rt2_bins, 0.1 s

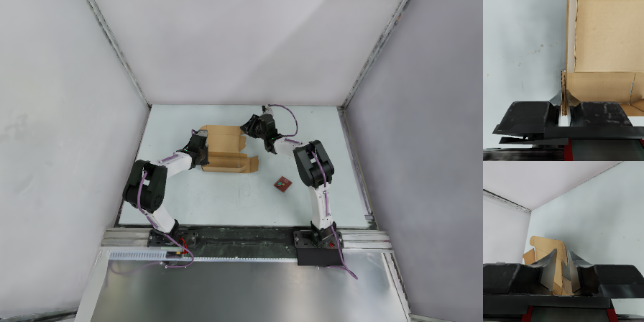R 519 3 111, 78 51 -36, 17 -72 -67, 27. L 372 208 45, 62 -1 -78, -3 -100 -1, 8. Camera -179 2 985, 50 2 -87, 1 -100 -1

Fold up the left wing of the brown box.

0 128 128 128 128 128 128 179 128 128 128 128 128 128 253
